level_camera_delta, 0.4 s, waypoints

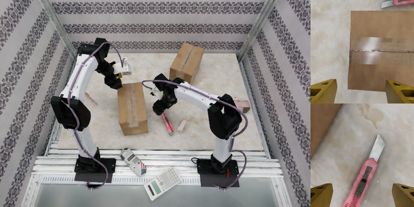R 33 848 463, -19 98 12, 72 6 69, 65. L -180 711 540, 39 91 11, 19 4 -98, 51. Camera 934, -1 87 50, 100 1 0

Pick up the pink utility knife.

R518538477506548497499 L505496489495500498501
